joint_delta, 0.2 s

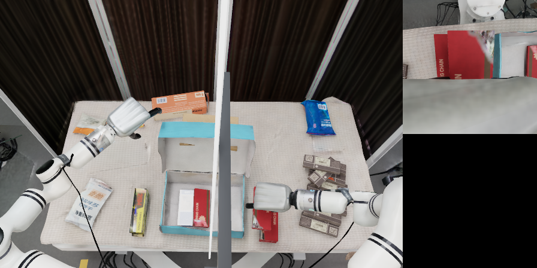R joints 57 -56 -12 -92 -128 59 1, 300 -154 147, -17 10 -98, 9 99 9, 52, tips -19 86 126, -34 128 144, -31 76 88, -43 78 70, -59 76 60. L joints -24 -69 -60 -81 -26 -32 144, 500 203 310, 27 -41 -87, 58 -65 49, 87, tips 2 72 139, 15 144 149, 19 75 87, 34 77 76, 49 78 63. Camera -33 17 1200, 49 2 -87, 3 -100 -1

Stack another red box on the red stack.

R471486482538478520489480t500500500i500500500m500500500 L500500500500500500500503t500501499i500500500m500500500
